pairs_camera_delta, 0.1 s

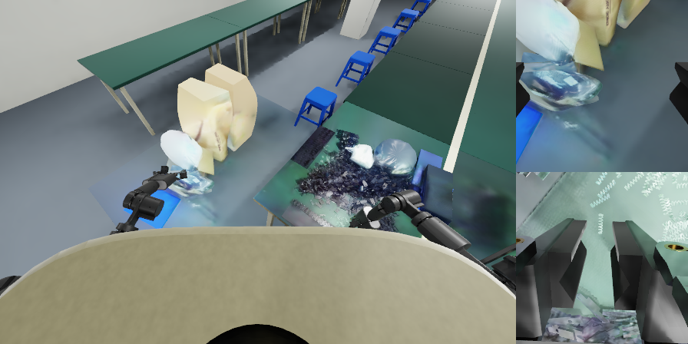R 492 297 907, 7 54 84, -9 -84 54, 15. L -418 -4 893, -3 -28 96, 100 1 3, 78. Base. Camera 935, 0 -54 -84

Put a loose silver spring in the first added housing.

R: position x=+0 y=-1 z=+0 grip=-6 | L: position x=+0 y=+0 z=+0
